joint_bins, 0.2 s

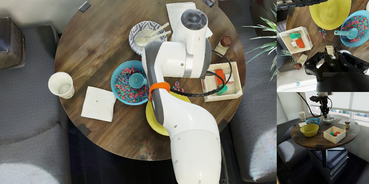R joints -5 26 -4 -87 2 115 5, 687 -96 136, 1 0 -100, 25 97 0, 29. Camera 299 90 1255, 25 -3 -97, -11 -99 0

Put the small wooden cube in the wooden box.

115 126 135 125 125 130 58 0
